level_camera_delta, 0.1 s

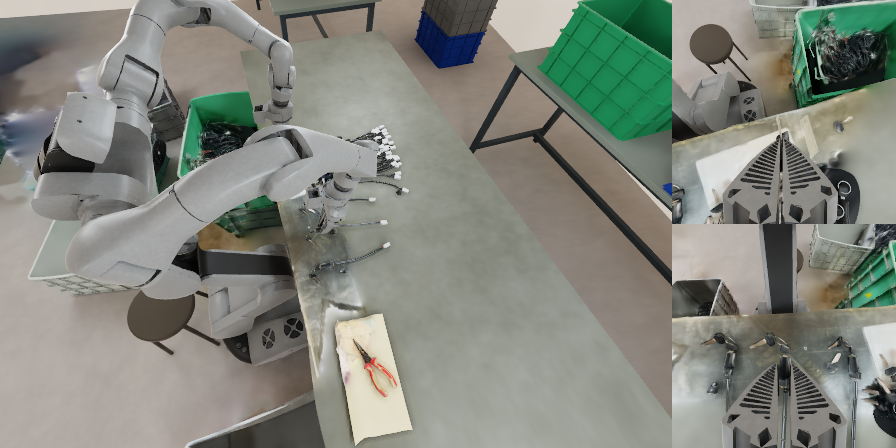R -43 881 506, -27 96 -5, -22 -1 98, 19. L -232 878 876, -17 98 -1, -3 0 100, 1. Camera 949, 1 86 51, 100 -1 0

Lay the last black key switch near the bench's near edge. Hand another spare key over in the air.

R498520495499502500481 L500500500500500500499
